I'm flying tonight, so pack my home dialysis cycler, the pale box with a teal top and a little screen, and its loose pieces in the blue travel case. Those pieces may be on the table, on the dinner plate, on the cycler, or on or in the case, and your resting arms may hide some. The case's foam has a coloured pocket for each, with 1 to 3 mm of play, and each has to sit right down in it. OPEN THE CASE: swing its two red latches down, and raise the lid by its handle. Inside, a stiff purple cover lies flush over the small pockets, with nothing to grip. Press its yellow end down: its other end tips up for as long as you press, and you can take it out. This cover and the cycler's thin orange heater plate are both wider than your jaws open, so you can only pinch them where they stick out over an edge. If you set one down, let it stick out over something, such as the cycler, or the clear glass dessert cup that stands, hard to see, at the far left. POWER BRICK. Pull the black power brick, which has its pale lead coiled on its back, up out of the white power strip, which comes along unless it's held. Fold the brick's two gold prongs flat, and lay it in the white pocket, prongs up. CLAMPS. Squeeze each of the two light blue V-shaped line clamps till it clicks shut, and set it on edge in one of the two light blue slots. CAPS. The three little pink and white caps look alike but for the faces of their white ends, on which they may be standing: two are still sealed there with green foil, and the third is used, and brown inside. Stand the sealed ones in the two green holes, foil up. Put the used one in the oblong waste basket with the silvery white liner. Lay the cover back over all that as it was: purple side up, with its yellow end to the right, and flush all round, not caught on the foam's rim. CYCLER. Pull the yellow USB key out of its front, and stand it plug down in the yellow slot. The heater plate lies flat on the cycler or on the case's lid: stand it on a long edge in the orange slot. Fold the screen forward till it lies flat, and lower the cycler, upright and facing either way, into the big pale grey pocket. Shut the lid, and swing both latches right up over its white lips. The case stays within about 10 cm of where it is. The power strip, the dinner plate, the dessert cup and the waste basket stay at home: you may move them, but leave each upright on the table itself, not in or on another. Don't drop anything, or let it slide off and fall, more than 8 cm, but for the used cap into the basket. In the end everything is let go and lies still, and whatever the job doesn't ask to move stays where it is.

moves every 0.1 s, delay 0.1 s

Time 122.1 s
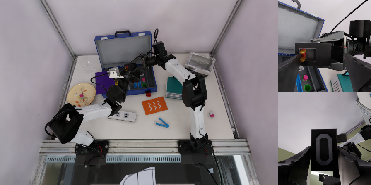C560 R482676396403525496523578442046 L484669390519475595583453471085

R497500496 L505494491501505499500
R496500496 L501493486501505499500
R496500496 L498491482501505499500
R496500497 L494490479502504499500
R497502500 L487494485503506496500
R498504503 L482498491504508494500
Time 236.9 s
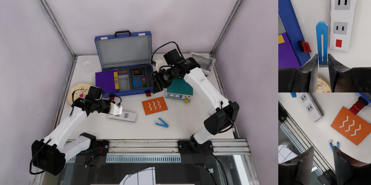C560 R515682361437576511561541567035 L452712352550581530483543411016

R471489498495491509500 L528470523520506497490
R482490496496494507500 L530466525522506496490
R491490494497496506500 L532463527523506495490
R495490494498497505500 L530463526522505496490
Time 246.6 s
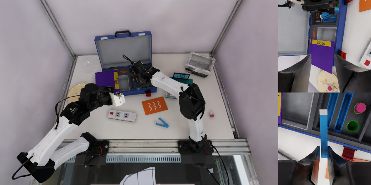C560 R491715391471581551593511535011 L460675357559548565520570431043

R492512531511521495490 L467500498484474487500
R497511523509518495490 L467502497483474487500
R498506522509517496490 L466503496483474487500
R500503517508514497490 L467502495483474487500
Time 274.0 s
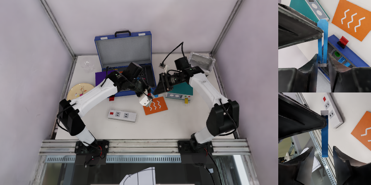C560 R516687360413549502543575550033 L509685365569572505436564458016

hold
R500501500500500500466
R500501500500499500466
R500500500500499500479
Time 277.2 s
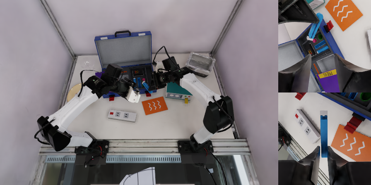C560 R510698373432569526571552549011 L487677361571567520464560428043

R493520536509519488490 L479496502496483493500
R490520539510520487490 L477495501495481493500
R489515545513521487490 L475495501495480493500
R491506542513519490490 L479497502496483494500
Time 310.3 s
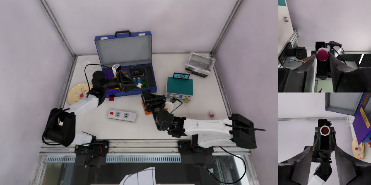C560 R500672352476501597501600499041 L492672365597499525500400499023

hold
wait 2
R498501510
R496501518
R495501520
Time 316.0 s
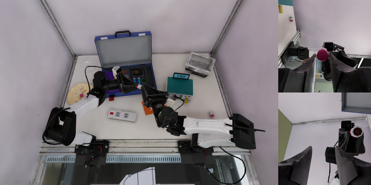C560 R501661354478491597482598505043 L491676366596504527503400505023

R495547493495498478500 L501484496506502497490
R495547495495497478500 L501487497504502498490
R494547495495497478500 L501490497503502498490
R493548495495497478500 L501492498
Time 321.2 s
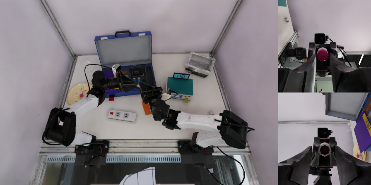C560 R498673364477500597501600501035 L492672365597500526500400500023

R500500500500500500472
R500500500500500501477
R500500500500500501477
R500500500500500500477
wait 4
L500500500500500500519
L500500500500500500519
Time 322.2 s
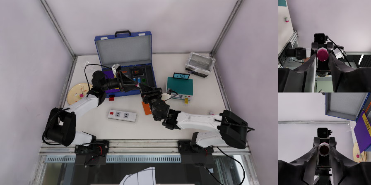C560 R498673364477500597501600501023 L492672365597500526500400500023

L500500500500500500517
hold
hold
hold
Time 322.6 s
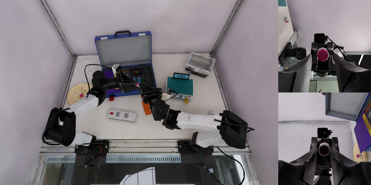C560 R498673364477500597501600501023 L491672365597500526500400500041

hold
R502500493 L488500497
R503500486 L477501495
R508501484 L467501492501499503500
R514502483500500498490 L463507489500499506500
R527508499499501492490 L469515487499500511500
R536515512499502485490 L475521487498501515500
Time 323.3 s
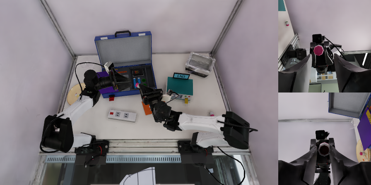C560 R498670361475498597498600502023 L483667365596498529499400494041

R539521522498502479490 L479523490498501517500
R529525518498501480490 L485519493498502514500
R523528514497497478490 L484516493499502514500
R523531515497496476490 L483517491499501515500
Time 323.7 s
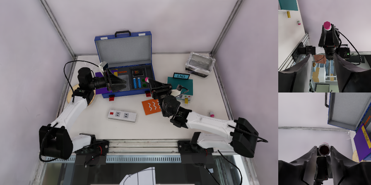C560 R511668368481498598505600503023 L476668363594510531514402489041

R529531520497496474490 L479515491500500516500
R524526514497497479490 L483513491500501513500
R521526511497495479490 L483514491500500513500
R521527512497494479490 L482515492500499515500
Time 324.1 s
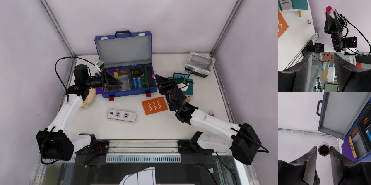C560 R520671376483503599521598501023 L471668362592520533526405485041

R528527518497495477490 L478515493501498517500
R523523513497496481490 L482512494500498513500
R519523511497494481490 L481513493500499514500
R519522512498494481490 L480515492500499515500
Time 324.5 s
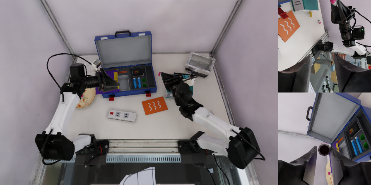C560 R530676383484507598535594499023 L466668361588530536538410481041

R526522519499495480490 L477512493501498517500
R520519515499496483490 L482512494500498513500
R517517515499495483490 L482514493499498513500
R518513516500494483490 L480514493499498514500
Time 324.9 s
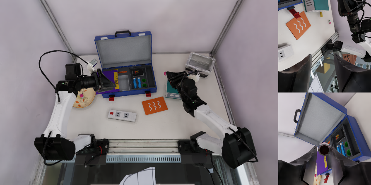C560 R539681388485512598547588496023 L461668360584538539549416477041

R525512522501495481490 L477510494501498516500
R520506518502496485490 L481508495501498513500
R517504517503495485490 L481510493500499513500
R519502519504495484490 L480512492500498514500
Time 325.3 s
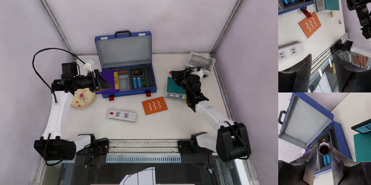C560 R548687395486519597560580493023 L456669360576548543561425474041

R525503525505495482490 L477509493501498516500
R522500520505497486490 L482508494501498513500
R520500519505496485490 L481508493501498513500
R520499520505495484490 L479509493501498514500
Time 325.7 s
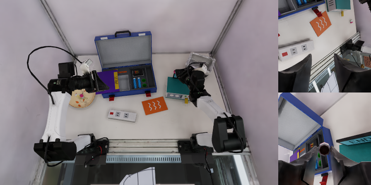C560 R556692401487522597569572493023 L451669359569555547571435472041

R526499527506496482490 L476508493502497516500
R522499521505497485490 L481507495501498512500
R521501520505497484490 L481508494501498513500
R522501521505496483490 L479508494500498514500
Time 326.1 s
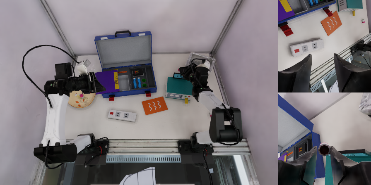C560 R565695408489524596578562493023 L445669357560560552579446471041

R528502527505496482490 L476507494501497516500
R524501522505497485490 L481506495501498512500
R523502521505497484490 L480507494501498513500
R522501522505497483490 L479508494501498514500
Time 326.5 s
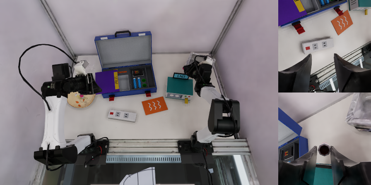C560 R573698414491526596585552494023 L440669356551565556586458470041

R528502528505497481490 L476508495502497516500
R523501521505498485490 L480507496500498512500
R525504520504498485490 L479506496501497513500
R524505521504497484490 L478506496501497514500
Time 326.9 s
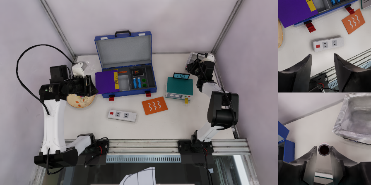C560 R581702421493527596591541495023 L435669355542568561591471470041

R529506528505497482490 L476507495502497516500
R524504522505498485490 L480506495501498512500
R524506520504498484490 L479507496501497513500
R524505522504497483490 L478509497500497513500
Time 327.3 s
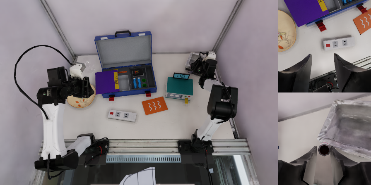C560 R589707427496528596595530495023 L430668354532568566594485470041

R528503527505497482490 L477510497500497515500
R524503521504498485490 L480510497499497512500
R521504517504498486490 L486511498498498508500
R515501515504498488490 L491513500496498505500
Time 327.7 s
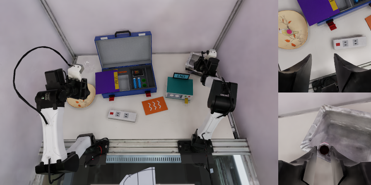C560 R597711433498528596598519496023 L426667353523568570596497472041

R515499516504497488490 L494514501495499502500
R514499514504498489490 L495514502495499501500
R512499511503498491490 L497514501495499501500
R510498509503498492490 L498512501496499500500
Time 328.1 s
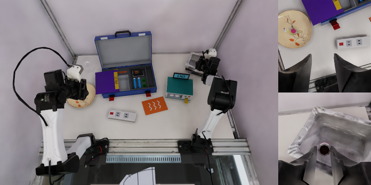C560 R602714437499528596599510498023 L424667352519568571596501473041

R508497509503498493490 L499509501497500500500
R508497508503499493490 L499505501
R507497508503499493490 L499502501
R507498508503499493490
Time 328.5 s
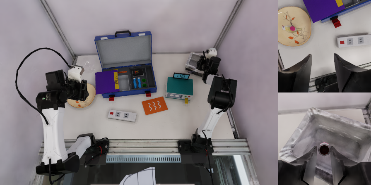C560 R604715439500528596600506498023 L423669352518570569596501473041

R506496507503499494490
R505495505503499495490 L502499501
R504494503503499496490 L502499501
R502493503503499497490 L502499501
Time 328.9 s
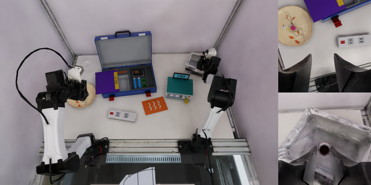C560 R605716440500528596600504499023 L423670353518571568596501473041

R502493503503499497490
R501493503503499497490
R501493503503499498490
R501496502
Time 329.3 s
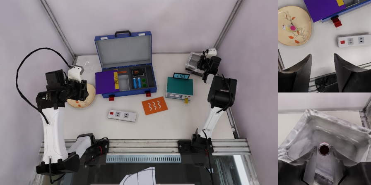C560 R606715441500527596600502499023 L423670353518571568596501473041

R500498501
hold
hold
hold
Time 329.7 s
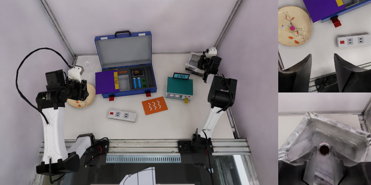C560 R606714441500525597600501500023 L423670353519571568596501473041

hold
R500501500499500500522
R500501500499500500522
R500501500499500500521
R500502499
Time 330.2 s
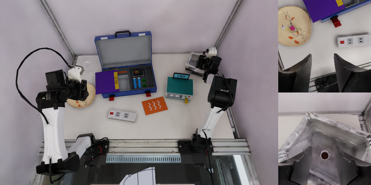C560 R606714441500524597600501500042 L423670353519571568596501473041

R499503499
R499503499
R500503499
R500496498
R500490498
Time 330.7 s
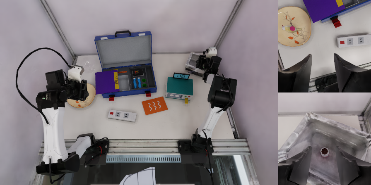C560 R606714441500525597600501500044 L423670353519570568596501473041

R501484485492500500500
R502477472486500499500
R503472458480500499500
R504465451478500498500
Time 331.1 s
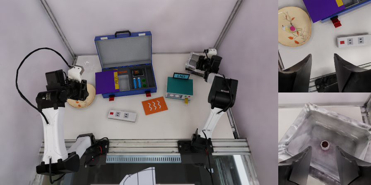C560 R606715437499535594600502500044 L423670353519570568596501473041

R503470462484500498500
R501484458480499499500
R500498452475499500500
R501504444471500500500
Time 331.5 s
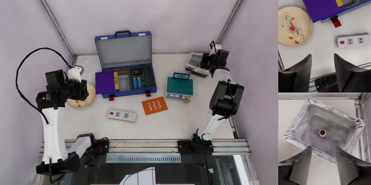C560 R607706428500549587600500501044 L423670353519570568596501473041

R502499439471500499500
R502496437471500498500
R502498436471500498500
R503503434470500498500
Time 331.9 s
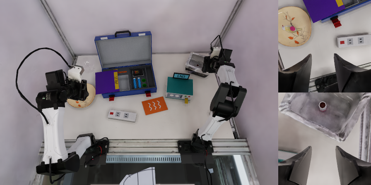C560 R608707415498570571600501502044 L423670353519570568596501473041

R502508432469500498500
R502508431468500498500
R502507433469500498500
R503509433469500498500
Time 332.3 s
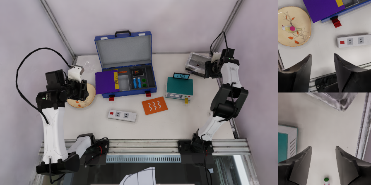C560 R609709400498586550600500503044 L423670353519570568596501473041

R503513433468500498500
R502512447474500499500
R502514448474499499500
R502516447473499499500
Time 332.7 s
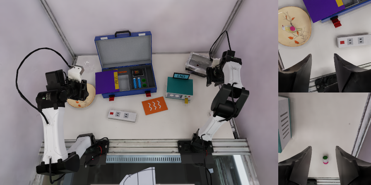C560 R610711385499596529600500503044 L423670353519570568596501473041

R502514454477500499500
R502518451476500499500
R501522448474500499500
R500522450475500500500
